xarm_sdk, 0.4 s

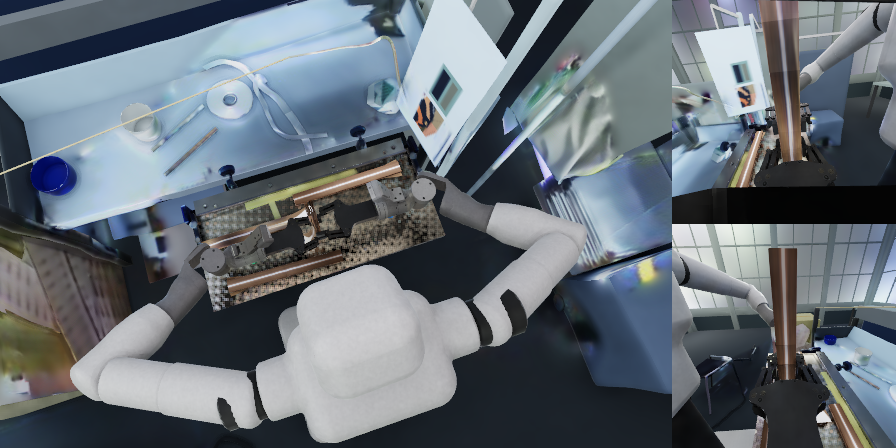R 303 7 206, -1 100 5, 100 1 0, 33. L 304 5 165, 1 -100 0, -100 -1 0, 32. Camera 48 52 1229, 23 -8 -97, -30 -95 1
right.set_servo_cartesian([303.5, 7.0, 205.6, 3.2, -87.2, -92.8])
right.set_gripper_position(388)
left.set_servo_cartesian([304.1, 5.4, 165.4, 35.2, -89.9, 55.6])
left.set_gripper_position(374)

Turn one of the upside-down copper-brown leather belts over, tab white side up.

right.set_servo_cartesian([303.7, 5.6, 204.8, 3.3, -87.2, -92.9])
right.set_gripper_position(592)
left.set_servo_cartesian([304.3, 5.5, 165.1, 99.8, -89.9, -9.0])
left.set_gripper_position(0)
